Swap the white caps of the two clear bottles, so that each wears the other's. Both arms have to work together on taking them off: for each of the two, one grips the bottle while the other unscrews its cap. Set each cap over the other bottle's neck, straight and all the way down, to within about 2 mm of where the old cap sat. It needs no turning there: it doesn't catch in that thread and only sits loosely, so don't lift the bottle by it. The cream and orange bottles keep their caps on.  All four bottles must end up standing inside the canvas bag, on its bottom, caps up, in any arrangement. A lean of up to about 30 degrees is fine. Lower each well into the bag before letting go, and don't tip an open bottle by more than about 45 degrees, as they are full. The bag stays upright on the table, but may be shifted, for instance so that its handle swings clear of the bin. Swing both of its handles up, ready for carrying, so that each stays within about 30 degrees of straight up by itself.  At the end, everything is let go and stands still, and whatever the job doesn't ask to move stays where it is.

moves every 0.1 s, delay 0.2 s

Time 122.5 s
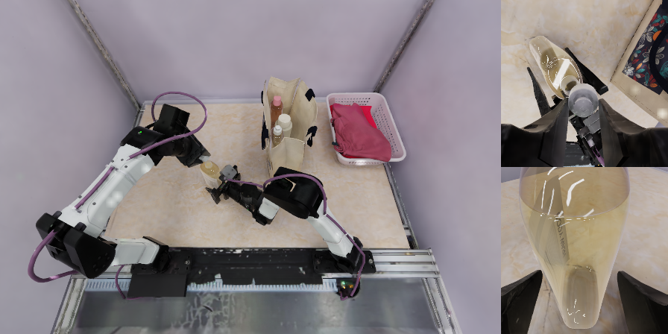C560 R457700353421501561561500579085 L455661354516584553575456548030

hold
hold
hold
hold
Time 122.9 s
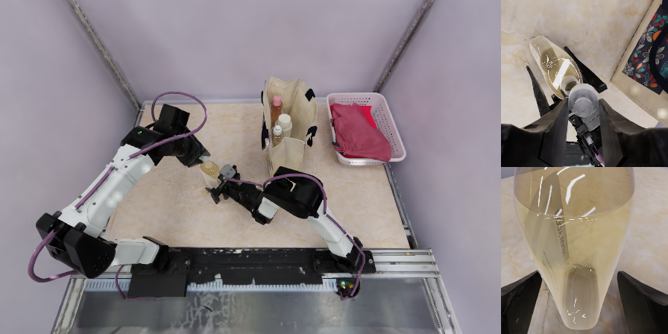C560 R457701353421503561561500579085 L455661354516584553575456548030

R500499500500500500460
R500499500500500500460
R500499500500500500460
R500499500500500500460
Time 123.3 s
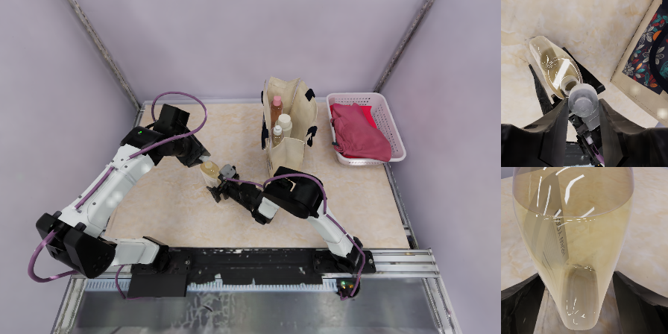C560 R457701353421503561561500579061 L455661354516584553575456548030

R500499500500500500460
R500499500500500500460
hold
R500500500
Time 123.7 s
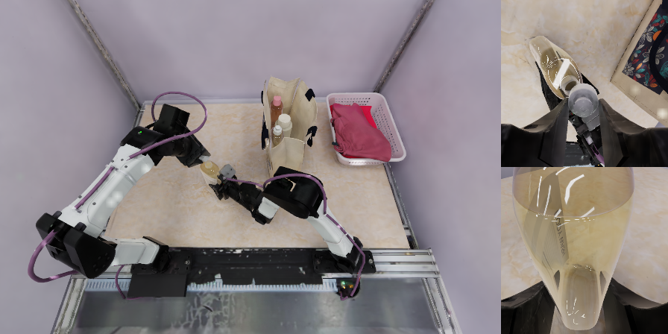C560 R457701353421503561561500579047 L455661354516584553575456548030

R500502500
hold
hold
hold
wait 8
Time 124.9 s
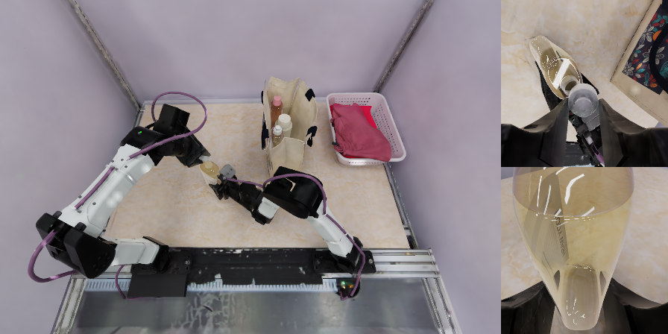C560 R457701353421503561561500579047 L455661354516584553575456548030

L500503500501501500490
L501506500
L499510499
L497509500
L497506502504500499490
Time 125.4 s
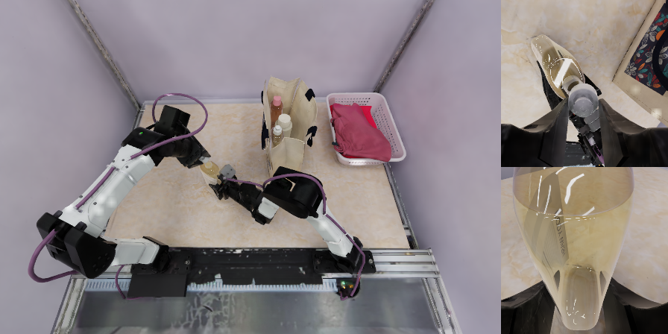C560 R457701353421502561561500579047 L455662354515584551576457549030

L497504504504500499490
L497504504504500499490
L497505504503500500490
L497504503
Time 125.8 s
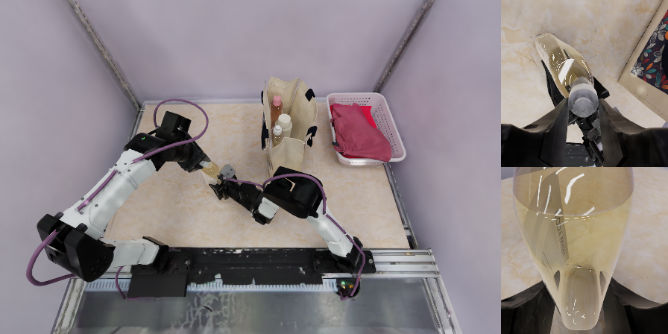C560 R457701353421502561561500579047 L455666352515585551576457549030

L498502503
L498501504
L498501504
L498501504
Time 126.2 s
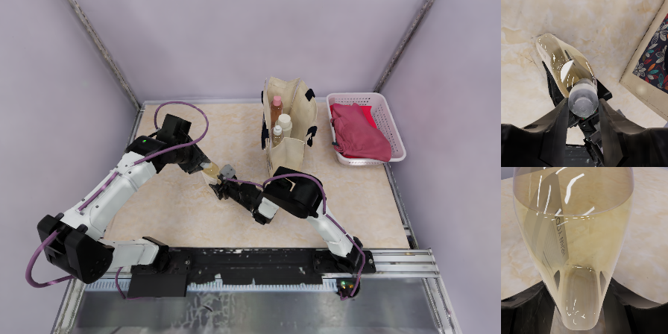C560 R457701353421502561561500579047 L454668352515584551576457549030

L498501503
L498501503
L498501503
L498501503
L498500502
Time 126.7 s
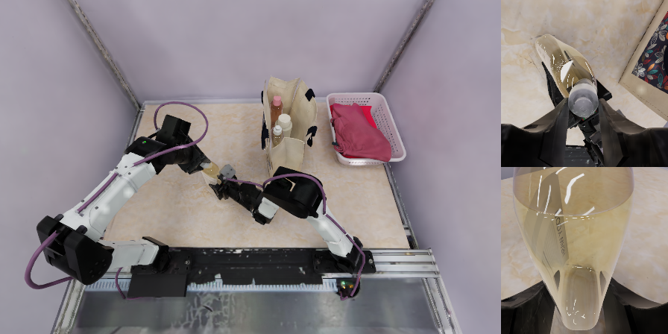C560 R457701353421502561561500579047 L454668352515584552576456548030

L499499502
hold
hold
hold
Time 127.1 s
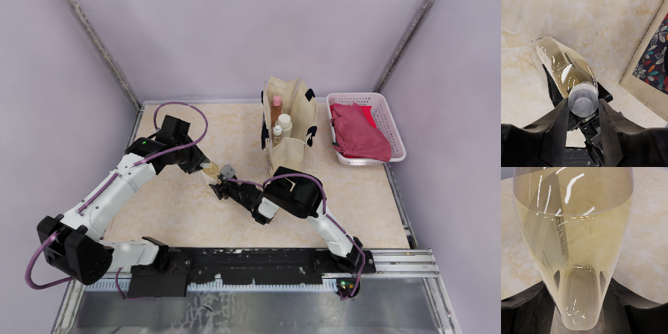C560 R457701353421502561561500579047 L454668353515584553576456548030

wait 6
L502498502
L504498502500499500490
L506498503
L508499502
L508499502
L509499502500499500490
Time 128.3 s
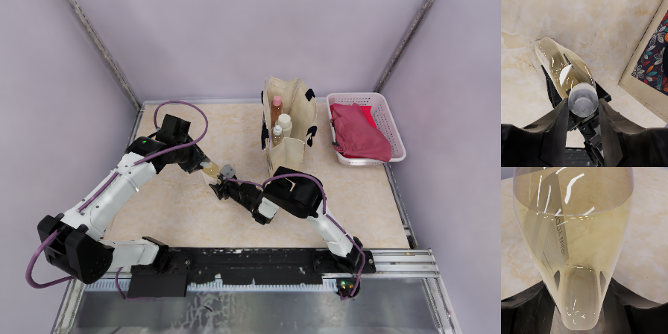C560 R457701353421502561561500579046 L454668353515583553576456548030

L506501501501503503490
L502504499502507506490
L502504499503514511490
L502504499504520514490
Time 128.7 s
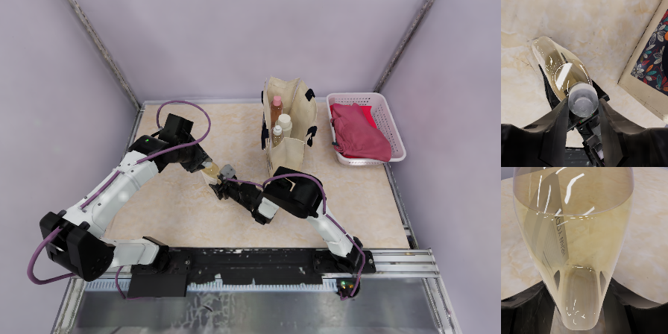C560 R457701353421502561561500579046 L456668354515584552577457547030

L503504500504524517490
L503503501504526518490
L503502501505528519490
L503501500506528519490
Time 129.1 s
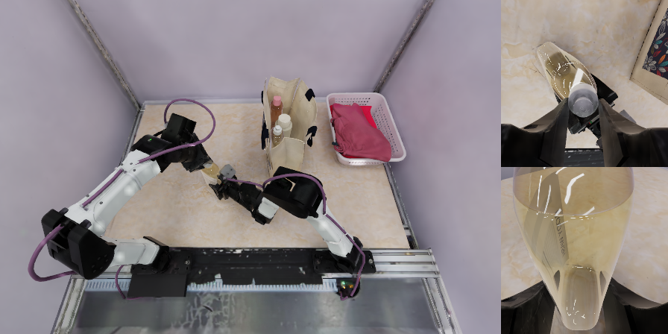C560 R457701353421502561561500579046 L456669354515584553588464532030

L503501501506529520490
L503502501506529520490
L506502501506529518490
L509501500506528515490
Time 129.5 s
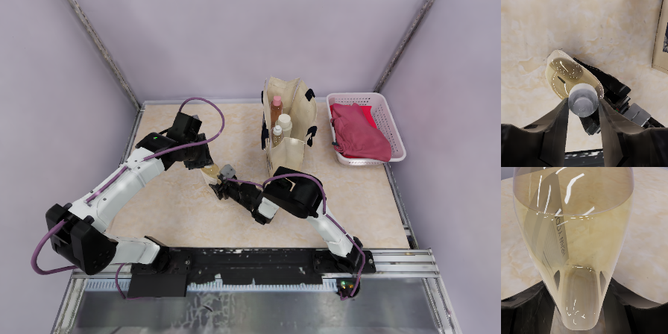C560 R457701353421502561561500579046 L457669354515584552597479506030

L508501500505526512490
L507501500504525510490
L507502500503523507490
L507503500503523505490
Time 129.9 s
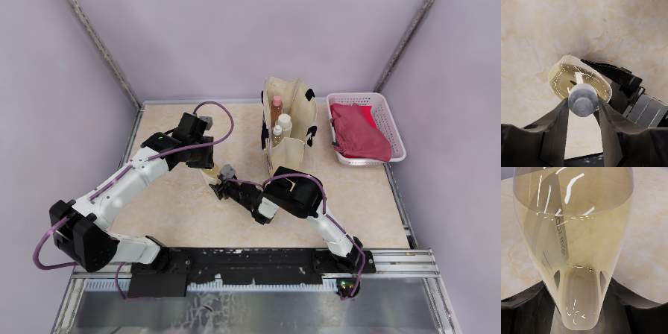C560 R457701353421502561561500579046 L458670354516584552598493481030

L504504500502518504490
L501506500501513503490
L502506499500508501490
L503506499500505499490
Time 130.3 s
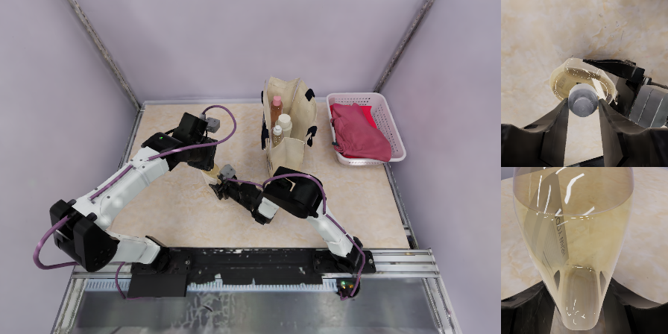C560 R457701353421502561561500579046 L458670354520584551593500463030

L503506498499503499490
L503506498
L503505498
L503505498
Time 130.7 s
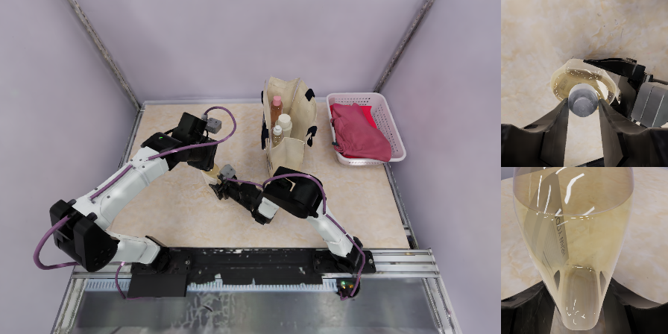C560 R457701353421502561561500579046 L458670354521584550591501459030

L503505498
L503504498
L502502498
L502501499
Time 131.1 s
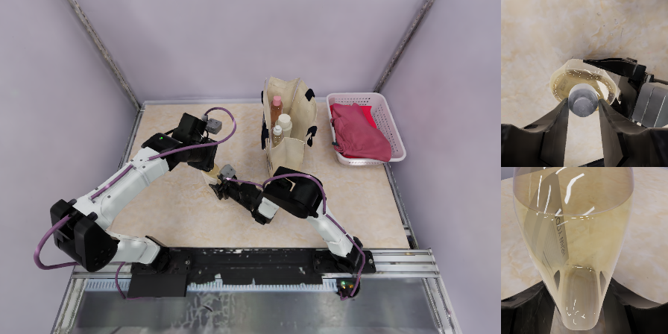C560 R457701353421502561561500579046 L458671354522584550591501459030

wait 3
L501500499500500500527
L501500499500500500527
L501500499500500500526
hold
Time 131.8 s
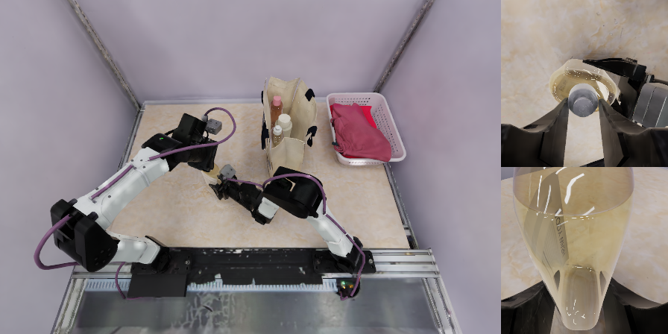C560 R457701353421502561561500579046 L458671354523584549591500458042

L497501500
L497501500
L497501500
L497500500
L498500500
L493494492496499503500
L489488484492499505500
L497467495498503502500
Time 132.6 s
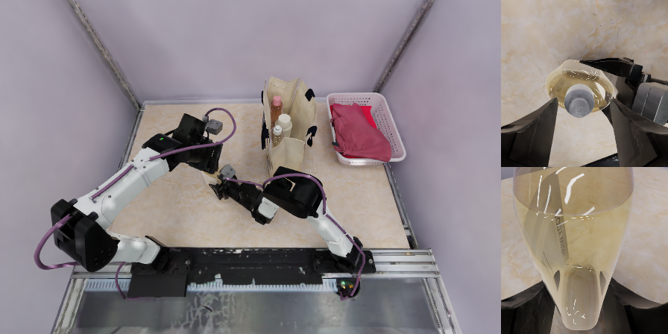C560 R457701353421502561561500579046 L459671354523584549591499458056

L508445512507506498500
R500500500500500500531 L495438522516505493460
R500500500500500500531 L476441524521503491460
R500500500500500500529 L454447523526501489460
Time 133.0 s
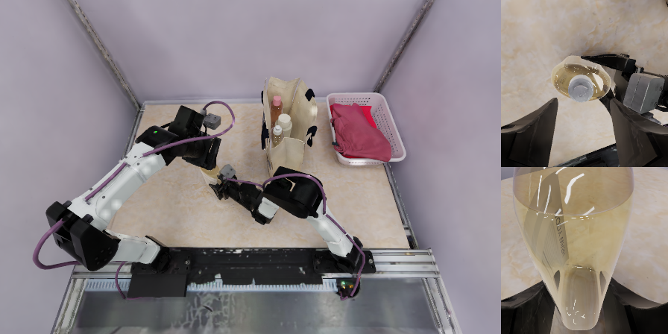C560 R457701353421503561561500579047 L459662354524583550590500457051

R499489501502500504500 L441441528533499487482
R509507494492500490500 L436453526535498488489
R521532485481501474500 L435466526535498490500
R526519481476501468500 L434495519526495493500
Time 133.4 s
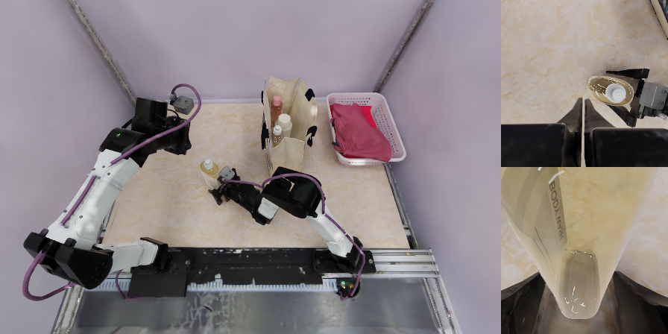C560 R458707353421511560561499580076 L443648361527567569593500463000

R529500480475501466500 L435513513519493495500
R528490481475501467500 L452515508513496497500
R523480484476501470500 L468510505510498499500
R516474488477502473500 L488495506509503500500
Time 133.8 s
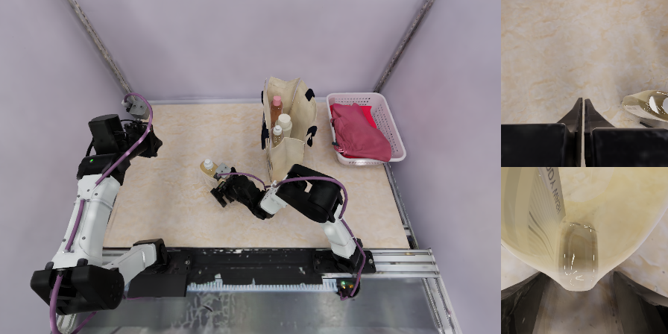C560 R463709349428541556560497580076 L418651364519551584598498479000

R516474488476502473500 L499487505509505501500
R514474489477503474500 L502485504508505501500
R511470491478503475500 L501487503507504502500
R498469500483503482500 L501489502505503502500
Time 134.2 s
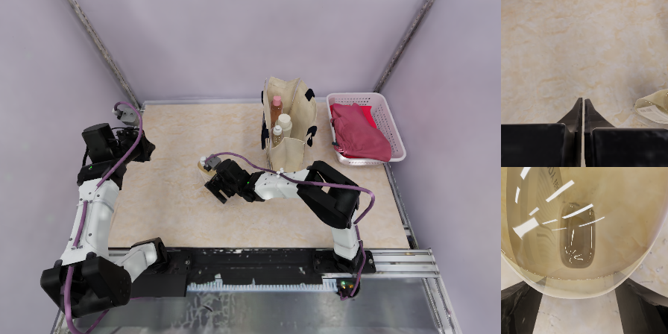C560 R466702347443569545559496581076 L412655365517548586598497482000

R490475507485503485500 L500491502504503501500
R489484508489503491500 L500492501504503501500
R488486508493503496500 L500493501503502501500
R496491502495502498500 L501495501
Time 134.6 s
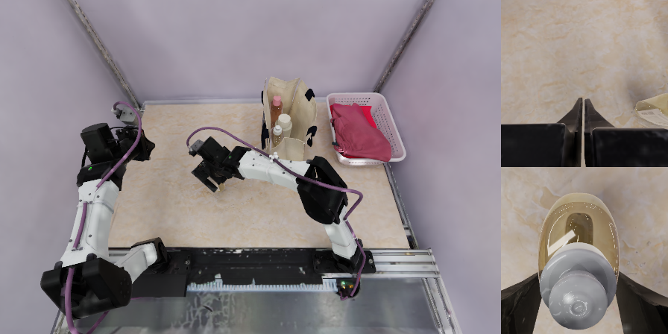C560 R460690351455581536559497581076 L413653365518546587598498480000

R497493500497502500500 L501497501
R498494500498502502500 L501499501
R497494501499503503500
R495493502500503503500
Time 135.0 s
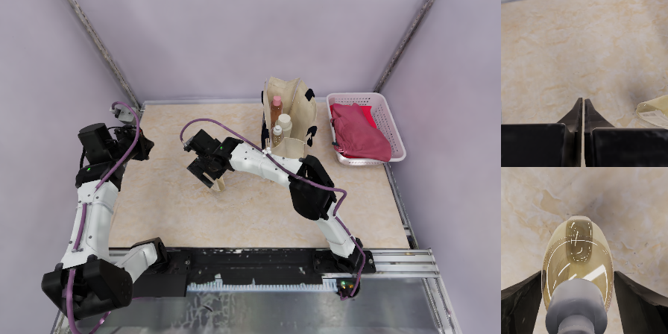C560 R459688352459585533559497581076 L412652365519544588598500479000

R495493503500503504500
R495493503500502504500
R495493503500502503500
R495493503501501503500
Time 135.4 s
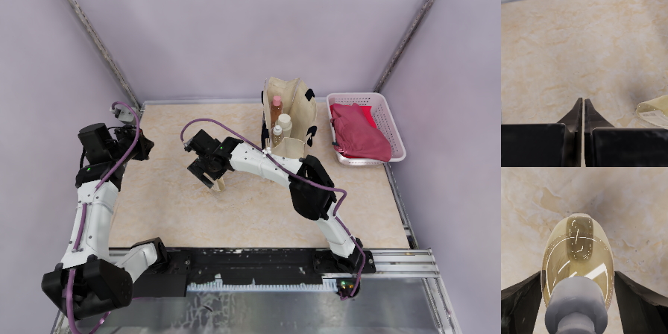C560 R460688351460586532560498580076 L412652365519544588598500479000

R495494502
hold
hold
hold
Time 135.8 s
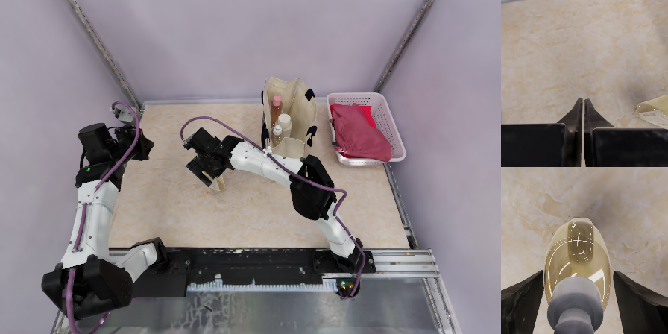C560 R459687352458585533561499579076 L412652365519544588598500479000

R499500500500500500460
R499500501501500500460
R499500501500500500460
R500501501500500500460
